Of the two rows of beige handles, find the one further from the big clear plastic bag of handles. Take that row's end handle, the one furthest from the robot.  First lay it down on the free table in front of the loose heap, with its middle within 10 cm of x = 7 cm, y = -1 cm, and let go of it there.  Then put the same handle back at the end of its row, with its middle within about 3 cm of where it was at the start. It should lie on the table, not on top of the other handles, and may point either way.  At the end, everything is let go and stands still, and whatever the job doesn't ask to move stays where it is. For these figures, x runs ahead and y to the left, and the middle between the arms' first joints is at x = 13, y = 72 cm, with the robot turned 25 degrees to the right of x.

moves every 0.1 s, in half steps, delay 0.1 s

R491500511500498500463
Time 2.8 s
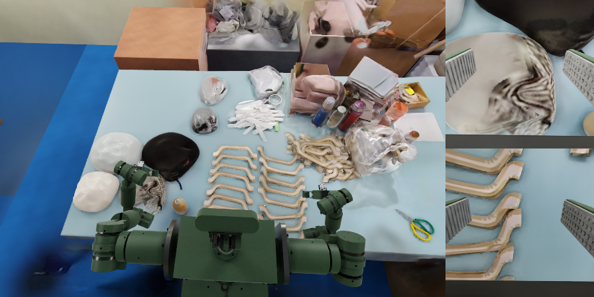C561 R609805350501595532600501496087e614792301 L393804380502595532600501493086e383788323

R481502519502496500464
R466502534504494500475e518494503
R450504547502492500495e521488511
R441504559504490500507
R430504572506488502500
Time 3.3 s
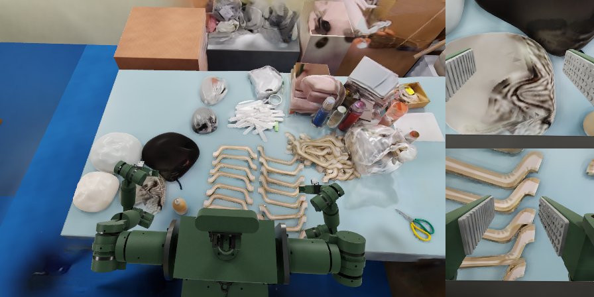C561 R598805362498594535600501503048e615790304 L393804380502595532600501493086e383788323

R418506580504484502500
R412506585506484500500
R412504587506484500500e488476541
R414504587506484500500e492472544
R416504587506486500500
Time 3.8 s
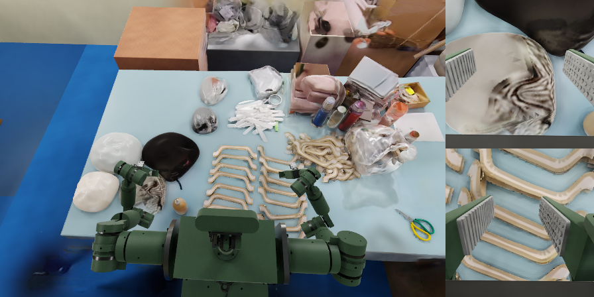C561 R574807386492591540598501517048e609785314 L393804380502595532600501493086e383788323

R412506585506484502500
R412506587506484502500
R414508587506484500500e480460545
R416516587506484500500e486458543
R423526588506486500500
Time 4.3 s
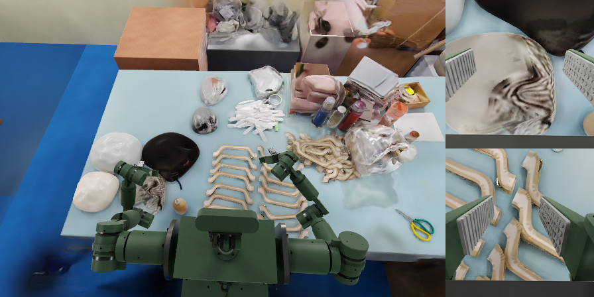C561 R549809411484589544595501532049e602776325 L393804380502595532600501493086e383788323

R434536576506488500500
R445544563504490500500
R462546548502492500500e495478518
R478544533e505482514
R493534522
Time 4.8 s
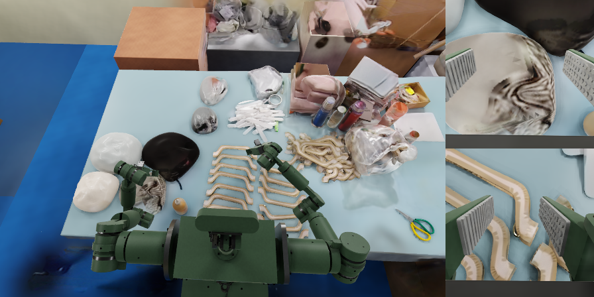C561 R536821427480587545592500540049e597770331 L393804380502595532600501493086e383788323

R495524510
R496512504
Re510496503
Re512496501
hold
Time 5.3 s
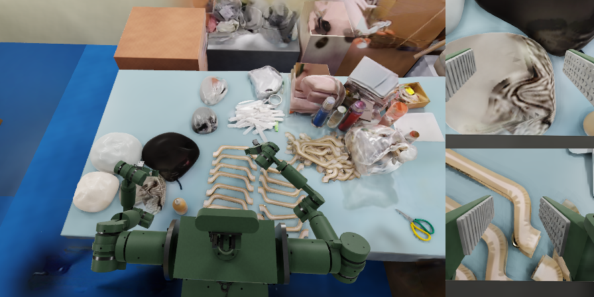C561 R535824429480587545592500540049e597769332 L393804380502595532600501493086e383788323

hold
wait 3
R504506502
R506510506
R506516506502502500500
R506522506
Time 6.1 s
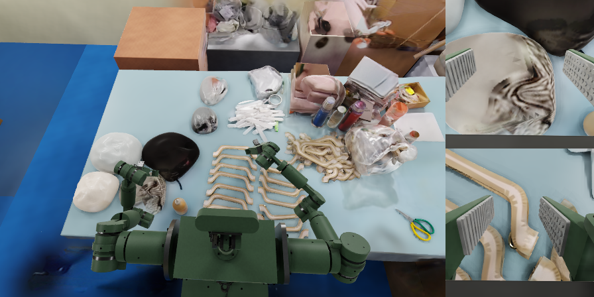C561 R536825430480587546592500540049e598769332 L393804380502595532600501493086e383788323

R504526504e512494503
R502524502e514492505
R504518502
R500512500
R500506498
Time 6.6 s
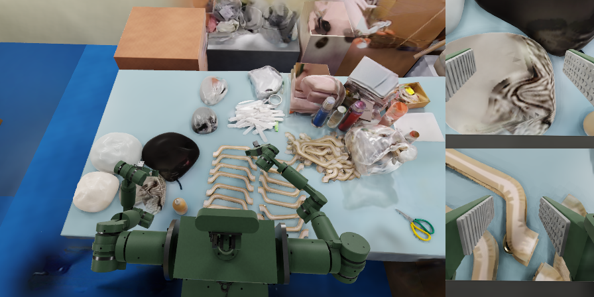C561 R537831430480586546592500539049e600769332 L393804380502595532600501493086e383788323

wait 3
R500502500
R500504500
hold
R500504500
R500504500e508490508
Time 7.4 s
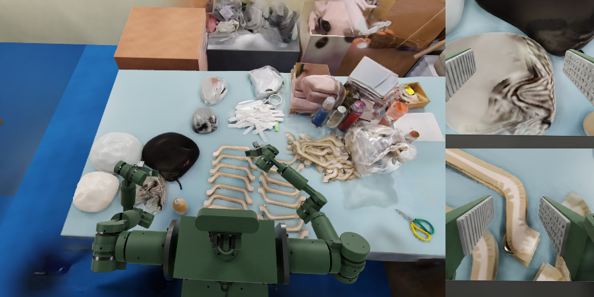C561 R537832430480586546592500539049e600769332 L393804380502595532600501493086e383788323

R500504500e510488507
R504502502
R500502500
R500504500
R500504500
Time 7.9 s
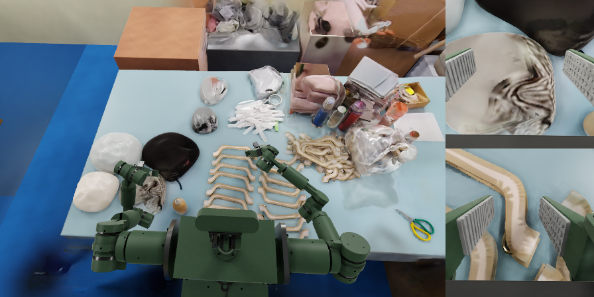C561 R537833430480586546592500539049e601768332 L393804380502595532600501493086e383788323

R500504500
R500504500
R500504500e504492506
R500504500e506490506
R500502502
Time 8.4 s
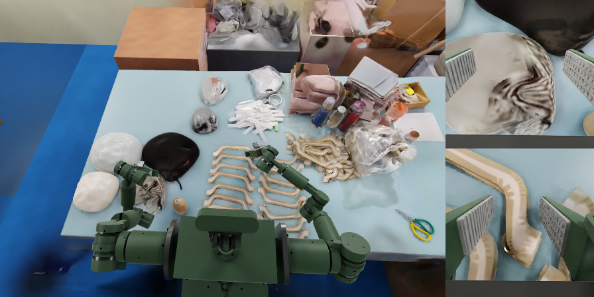C561 R537834430481586546592500539049e602768332 L393804380502595532600501493086e383788323

R500504500
hold
R500504500
R500500500
R500500500
hold
R500500500
R500498498
R502496498
hold
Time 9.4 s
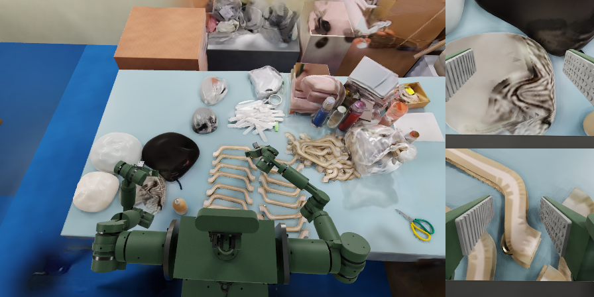C561 R537834430481586546592500539050e602767333 L393804380502595532600501493086e383788323

hold
R500498500
R500494500
R500496500500500500463
R500498500500500500463
R500500500500500500474
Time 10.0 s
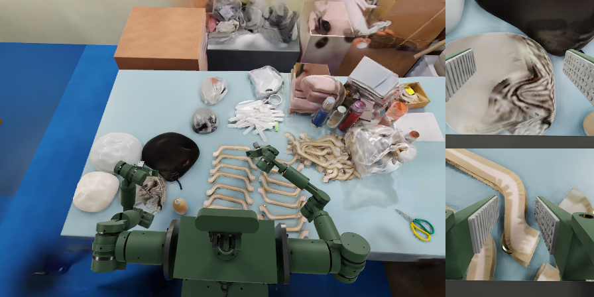C561 R537833430481586546592500539025e603767333 L393804380502595532600501493086e383788323

R500500500500500500489
R500500500500500500488
R500500500500500500488
R500490500
R500482500
R498474500
R498466500
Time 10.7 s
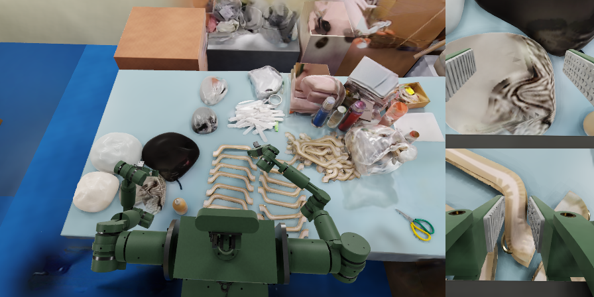C561 R537830430481587546592500539025e603766333 L393804380502595532600501493086e383788323

R500480502
R500496502
hold
hold
R508492492500502500490
R517484485500506500490
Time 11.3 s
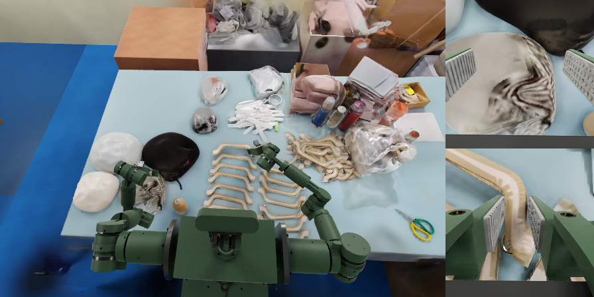C561 R538827429481587546592500539025e605766333 L393804380502595532600501493086e383788323

R533474474500512500490
R546468462500514500490
R561470449500520500490
R577472438500526500490
R586482427502528502490e543546450
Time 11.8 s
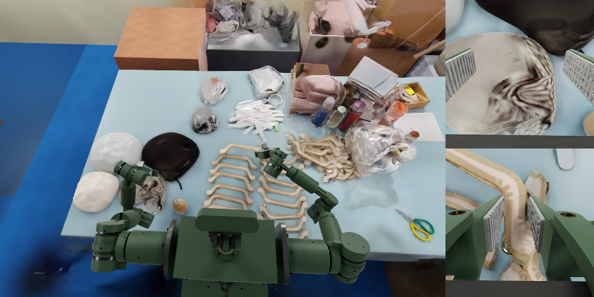C561 R552819417490587549598499522025e614771327 L393804380502595532600501493086e383788323

R592492421502530502490e541550440
R592500417498530500490
R594502419498530500490
R594502419500530500490
R594502419500530500490
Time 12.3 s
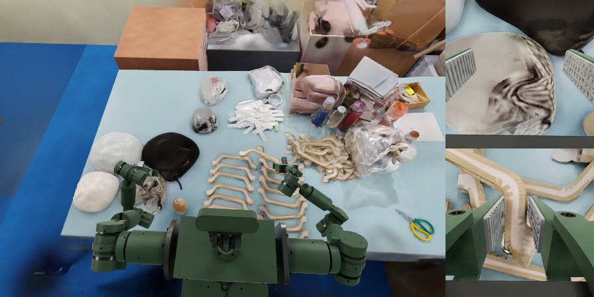C561 R579817395504587550600499492025e626780312 L393804380502595532600501493086e383788323

R594502419500530500490
R596502419500532500490e530526428
R594502419500532500490e528522426
R592502417500530502490
R596502417500530500490
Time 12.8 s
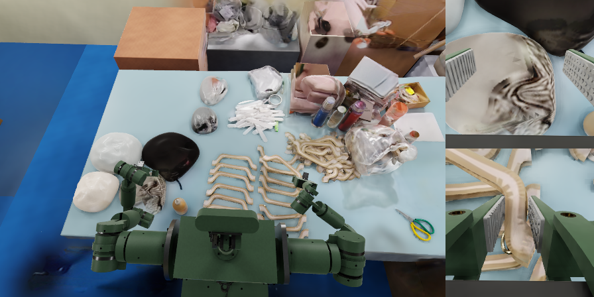C561 R605817372519586547593500463025e636785293 L393804380502595532600501493086e383788323

R596502417500532500490
R594502417500532500490
R596502417498530500490
R596502417498530500490e523494407
R596500417500532500490e517490401
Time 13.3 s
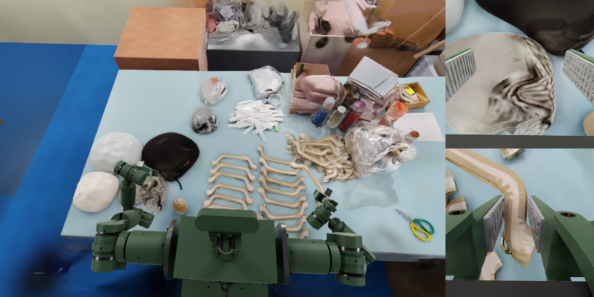C561 R632817349532586539577500436025e646783270 L393804380502595532600501493086e383788323

R594502415500532500490
R596502415498532500490
R596502413498530500490
R596502415500530498490
R598504413498532498490e477478403
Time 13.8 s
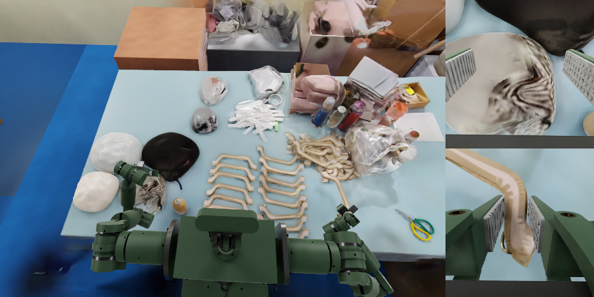C561 R658817327542586528555501416025e648777243 L393804380502595532600501493086e383788323

R596506413498532500490e463486414
R580520426500526502490
R569534434498522500490
R546546454498512500490
R525552475
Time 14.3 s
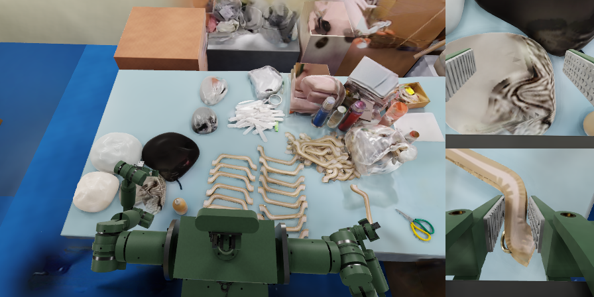C561 R679824309547586518535501406025e641772223 L393804380502595532600501493086e383788323

R511542483e469506480
R502532492e478512495
R500520498
R500510498
R500504500
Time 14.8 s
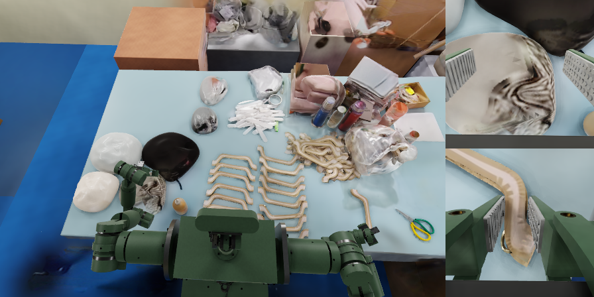C561 R680832307547587518535501406025e635772218 L393804380502595532600501493086e383788323

hold
hold
hold
R500500500500500500527
R500500500500500500527
R500502500500500500522
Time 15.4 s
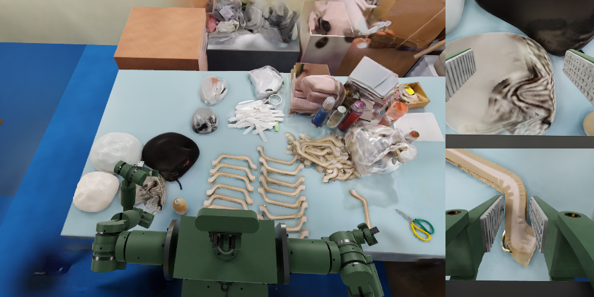C561 R680832307547587518535500406046e635772218 L393804380502595532600501493086e383788323

R500500500500500500505
hold
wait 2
R500488500
R500476500
R500464502
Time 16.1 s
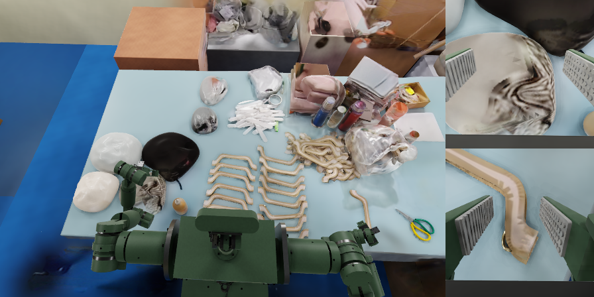C561 R680829307547587518535500406050e636772219 L393804380502595532600501493086e383788323

R500458502
R502476502
R502494502
Re498508508
Re498508506
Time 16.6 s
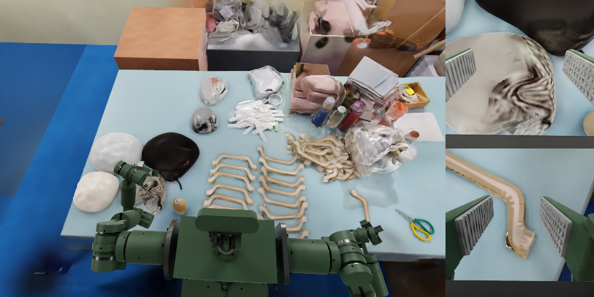C561 R680824307547587518535500406050e638772220 L393804380502595532600501493086e383788323

hold
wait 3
R498514498500502500500
R498526496
R498532496
R498536496
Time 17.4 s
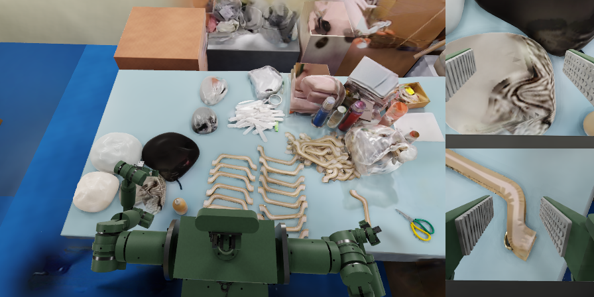C561 R680828307547586518534501406050e636773220 L393804380502595532600501493086e383788323

R498526496
R500514498
R500506500
hold
hold
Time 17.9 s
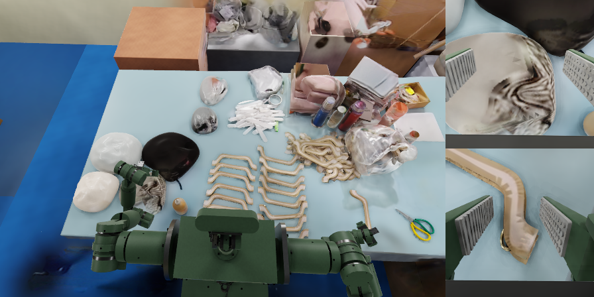C561 R680833306547587517534500406050e633773218 L393804380502595532600501493086e383788323

hold
R500502500
hold
R500502500
R500504500
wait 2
R500502500
R500504500
R500504498
R500504498
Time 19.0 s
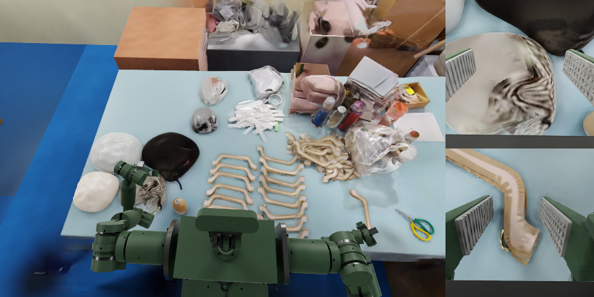C561 R680833306547587517534500406050e633774218 L393804380502595532600501493086e383788323

hold
R500502500
R500502502
R500504500
hold
R500500500
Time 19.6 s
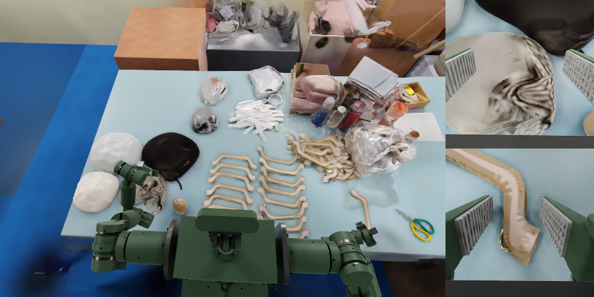C561 R680834307547586518534501406050e633774218 L393804380502595532600501493086e383788323

hold
hold
hold
R500496500
R500492500
R500496502500500500462
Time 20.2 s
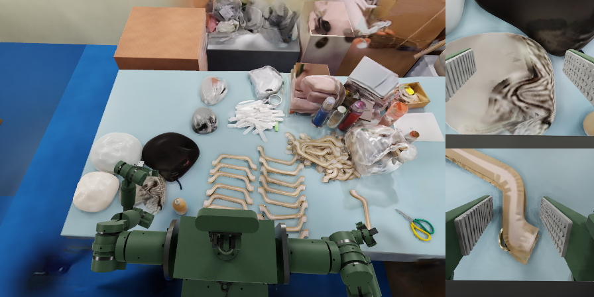C561 R680833306547587517534500406050e633774218 L393804380502595532600501493086e383788323

R500500502500500500462
R500500500500500500473
R500500500500500500488
R500500500500500500488
R500500500500500500488
R500490500
R500482500
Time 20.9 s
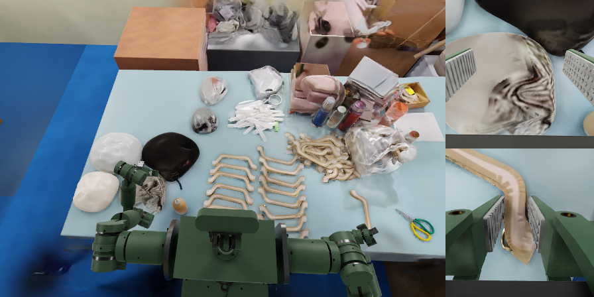C561 R680832306547587517534500406025e634773218 L393804380502595532600501493086e383788323

R500474502
R500468502
R502480502
R502494502
hold
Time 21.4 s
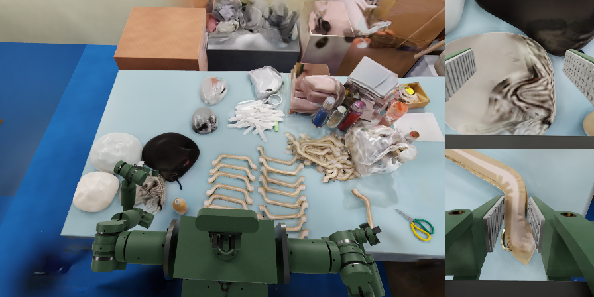C561 R680827306547587517534500406025e636773220 L393804380502595532600501493086e383788323

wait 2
R490492507500496500505
R483486515500494500500
R468476530500490500500
R454468542502484500500
R439470557502478500500
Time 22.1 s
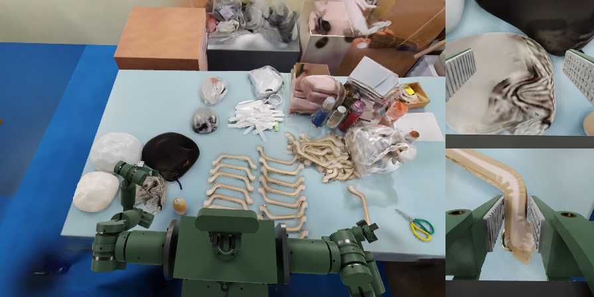C561 R673822312545587521542501409025e640775227 L393804380502595532600501493086e383788323

R426472568500474500500
R416480581502472500500e517540593
R408488587502470500500e501546602
R404494587500468500500
R404496587502468500500
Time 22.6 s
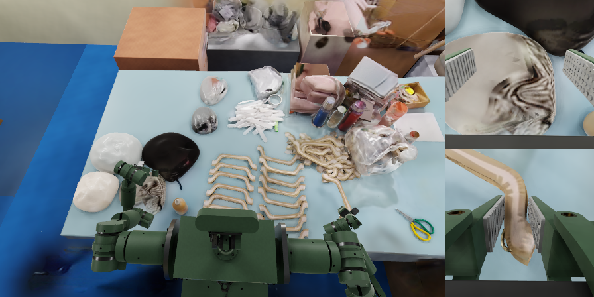C561 R649818333538587532565500424025e643783249 L393804380502595532600501493086e383788323

R404498587502468500500
R406498585500468500500
R406498587500468500500e459528594
R404498587502468500500e453524587
R402498585502470500500
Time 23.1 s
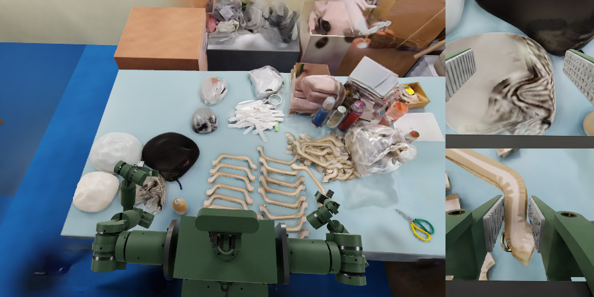C561 R623818357526587543585500448025e637789275 L393804380502595532600501493086e383788323

R404498583500470500500
R404498583500468500500
R406498583500468500500
R406498583500468500500
R406496583502470500500
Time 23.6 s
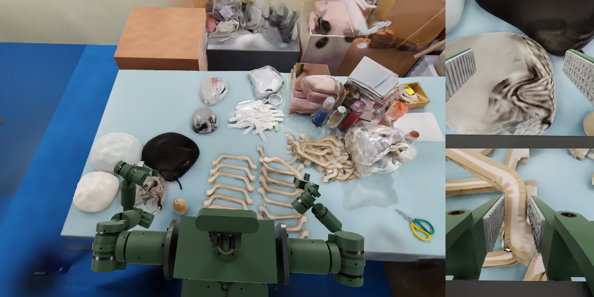C561 R596818380512587548597500476025e627789296 L393804380502595532600501493086e383788323

R406498583500470500500
R406498583500468500500
R406496583502468500500
R406498581500470500500
R406498581500470500500e449470561
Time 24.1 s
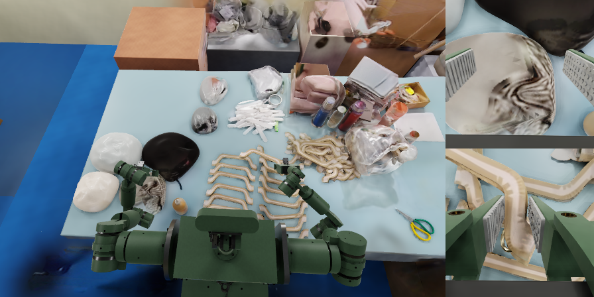C561 R569818403497587550600500506025e616782314 L393804380502595532600501493086e383788323

R406498583500468500500
R406500581500470500500
R406500581500470500500
R418514570500472500500
R433524560500478498500
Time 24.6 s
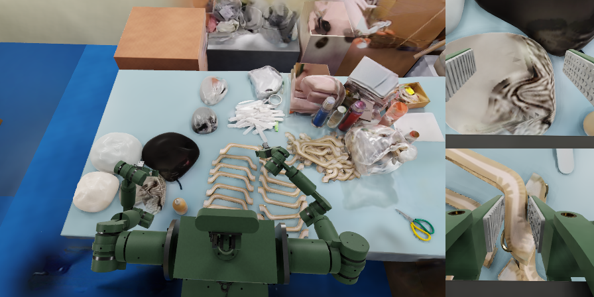C561 R544820425482586547594500535025e604773328 L393804380502595532600501493086e383788323

R456538538500490498500
R471546524e487486511
R487542511e500490506
R502530504
R500520500
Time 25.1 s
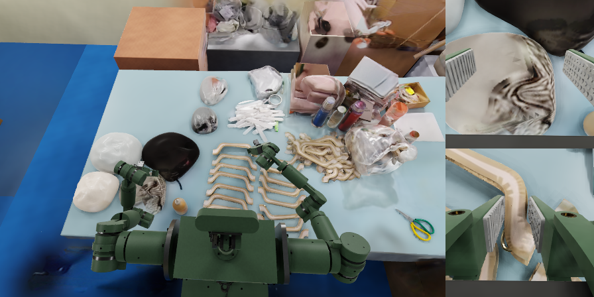C561 R537830431480587546592500540025e599768332 L393804380502595532600501493086e383788323

R500512498
R500504498
Re508494506
Re508492506
hold
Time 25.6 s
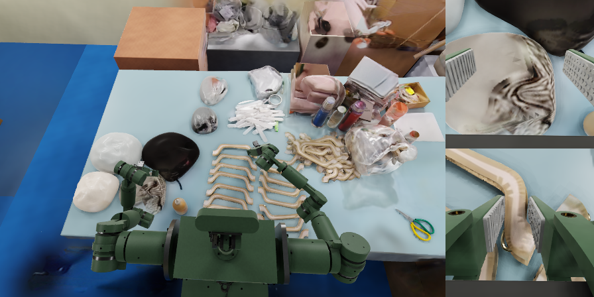C561 R537831431480587546592500540025e600768332 L393804380502595532600501493086e383788323

hold
R500502500500500500526
R500502500500500500526
R500500500500500500520
hold
